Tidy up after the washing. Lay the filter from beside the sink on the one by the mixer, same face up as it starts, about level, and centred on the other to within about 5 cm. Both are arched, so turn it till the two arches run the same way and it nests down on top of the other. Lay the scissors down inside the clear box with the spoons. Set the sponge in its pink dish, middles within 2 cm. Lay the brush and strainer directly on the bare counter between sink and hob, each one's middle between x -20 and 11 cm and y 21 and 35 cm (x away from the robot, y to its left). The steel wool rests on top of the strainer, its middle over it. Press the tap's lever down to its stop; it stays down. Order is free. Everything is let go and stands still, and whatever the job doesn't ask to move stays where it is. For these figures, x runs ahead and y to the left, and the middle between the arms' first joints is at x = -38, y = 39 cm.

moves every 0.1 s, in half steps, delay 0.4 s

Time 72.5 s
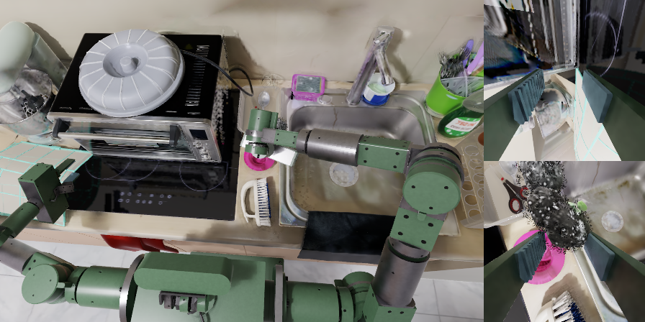C566 R517703344523587543590497458049e570600287 L363689329507552585488585449046e287693276

hold
hold
R500512500
R500524500
R500528500
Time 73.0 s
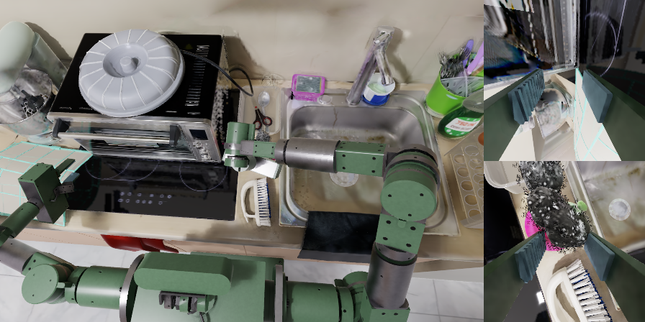C566 R508704337522589541592496461049e562600286 L363689329507552585488585449046e287693276

R500522500
R500508500500498500522
R500502500500498500522
R500500500500500500514
hold
hold
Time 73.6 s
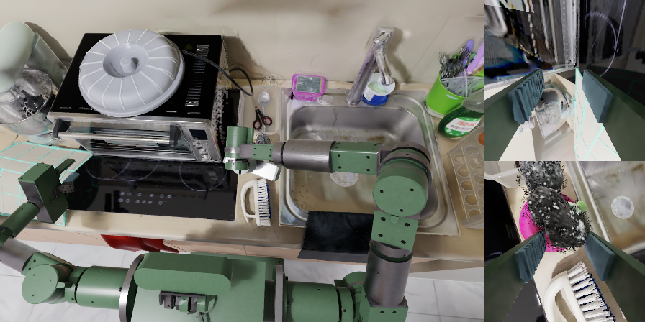C566 R508708337522589541592496461052e560600287 L363689329507552585488585449046e287693276

hold
R498488496
R498476494
R498474496
R496474496
R498472494
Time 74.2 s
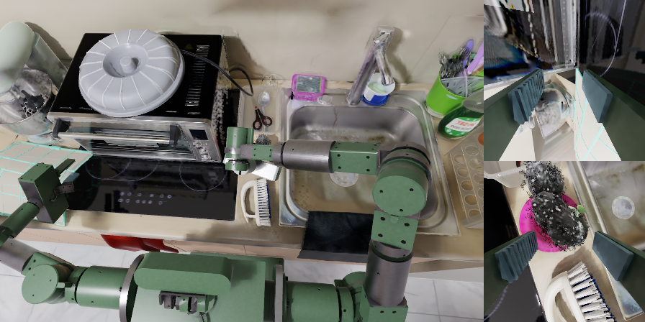C566 R508708337522589541592496461070e561600287 L363689329507552585488585449046e287693276

R498480496
R498482496
R498476494
R498472494
R498472494
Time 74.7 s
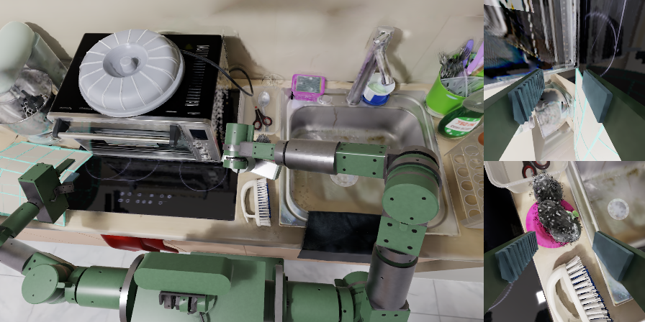C566 R508702335522589541592495461070e562599284 L363689329507552585488585449046e287693276

R498472494
R498480496
R500494500
R500500500
hold
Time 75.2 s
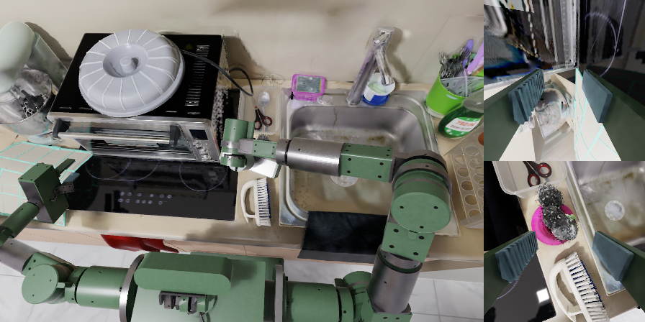C566 R507696334522589541592495461070e563597282 L363689329507552585488585449046e287693276

hold
hold
hold
hold
hold
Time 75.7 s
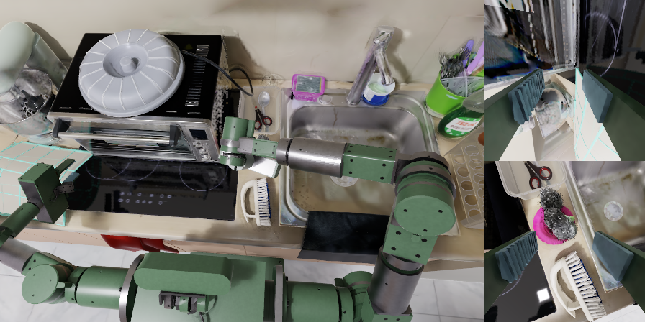C566 R507694334522589541592495461070e563597281 L363689329507552585488585449046e287693276

hold
hold
hold
hold
hold
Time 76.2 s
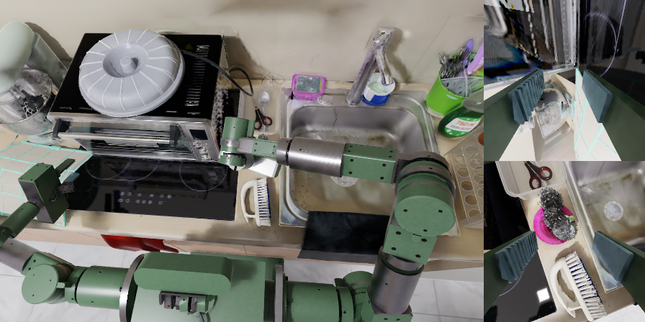C566 R507694334522589541592495461070e563597281 L363689329507552585488585449046e287693276

hold
hold
hold
hold
hold
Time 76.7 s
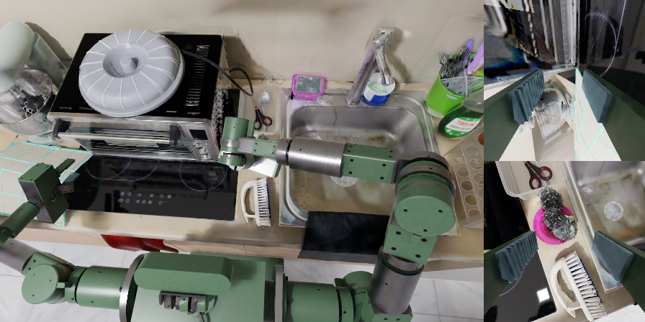C566 R507694334522589541592495461070e563597281 L363689329507552585488585449046e287693276

done
